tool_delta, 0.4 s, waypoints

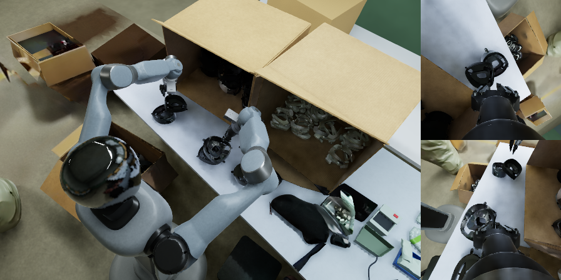R 59 1167 709, -36 92 18, 45 1 89, 10. L -258 1152 999, -25 94 24, -96 -22 -15, 22. Camera 1276, 0 85 52, 100 0 0

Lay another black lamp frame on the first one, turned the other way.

R498501515501501499490 L500501501500500500501
